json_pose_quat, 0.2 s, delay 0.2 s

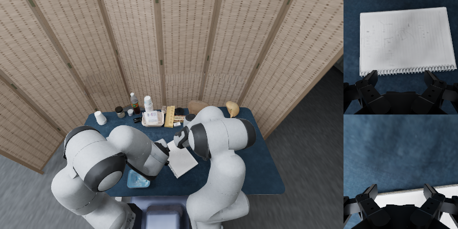R 449 -189 48, 1 -3 -100, -90 -43 0, 85. L 333 -13 81, 19 -33 -93, -88 -48 -1, 85. Camera -109 -67 1082, 63 0 -77, -1 -100 -1
{"right": {"position": [0.449, -0.189, 0.048], "rotation": [0.009, 0.845, -0.534, 0.014], "gripper": 0.085}, "left": {"position": [0.333, -0.013, 0.081], "rotation": [0.095, 0.842, -0.503, 0.168], "gripper": 0.085}}

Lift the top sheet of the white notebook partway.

{"right": {"position": [0.454, -0.187, 0.027], "rotation": [0.010, 0.854, -0.520, 0.016]}, "left": {"position": [0.327, -0.043, 0.032], "rotation": [0.105, 0.857, -0.469, 0.187]}}
